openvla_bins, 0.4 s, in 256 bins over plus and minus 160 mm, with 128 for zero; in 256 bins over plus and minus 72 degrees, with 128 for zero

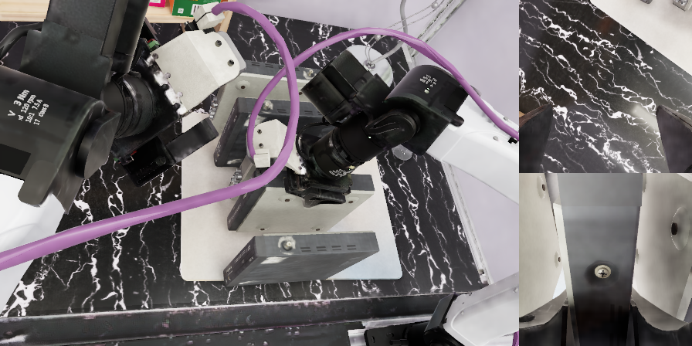R 71 28 638, -54 42 73, -9 -89 44, 33. L -135 -64 479, 18 -20 96, 53 84 8, 86. Camera 697, 29 -44 -85

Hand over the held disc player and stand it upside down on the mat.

129 132 131 127 129 127 0 128 128 128 128 128 128 255
